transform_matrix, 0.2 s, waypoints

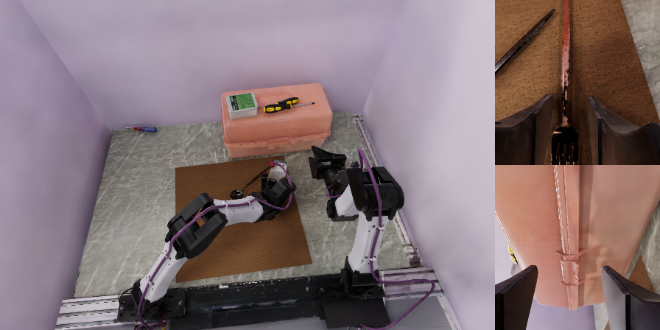R 451 -274 116, 100 3 -4, -4 0 -100, 61. L 374 -112 26, 84 -16 -52, -20 -98 -2, 33. Camera -117 5 946, 55 -3 -84, -8 -100 -2
right matrix: 0.033 -0.039 0.999 0.451 -0.999 -0.003 0.033 -0.274 0.002 -0.999 -0.039 0.116; gripper: 0.061
left matrix: 0.506 -0.199 0.839 0.374 -0.119 -0.980 -0.160 -0.112 0.854 -0.019 -0.520 0.026; gripper: 0.033

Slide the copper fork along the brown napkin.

right matrix: 0.033 -0.038 0.999 0.451 -0.999 -0.003 0.033 -0.274 0.002 -0.999 -0.038 0.116
left matrix: 0.521 -0.189 0.833 0.378 -0.101 -0.982 -0.159 -0.110 0.848 -0.001 -0.530 0.024
